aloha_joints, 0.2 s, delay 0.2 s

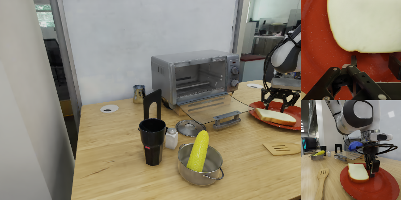R joints -31 23 -9 -125 5 153 24, 445 -375 20, 4 -6 -100, 92 39 2, 56. Camera 308 528 407, 66 -63 -41, -70 -72 -3
[-0.538, 0.409, -0.152, -2.177, 0.087, 2.679, 0.415, 0.64]

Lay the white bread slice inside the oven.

[-0.533, 0.364, -0.137, -2.256, 0.101, 2.722, 0.418, 0.63]
